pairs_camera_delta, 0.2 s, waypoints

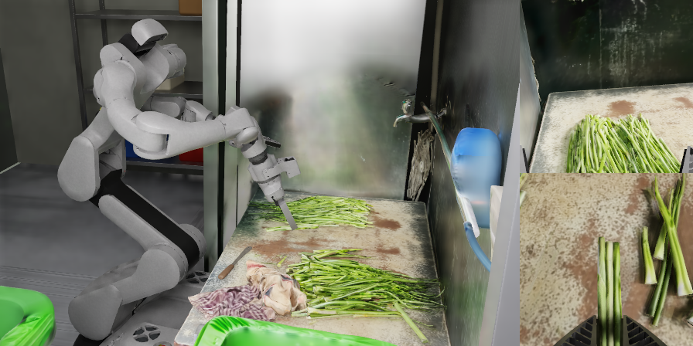R 101 158 1778, 42 83 38, 17 34 -93, 17. L 46 -81 2074, 89 42 -17, -33 34 -88, 118. Camera 840, 0 -94 -34

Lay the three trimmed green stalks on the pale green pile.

R: position x=+5 y=-7 z=+11 rotation rx=+0.1 ry=+0.9 rz=-0.8 grip=-6
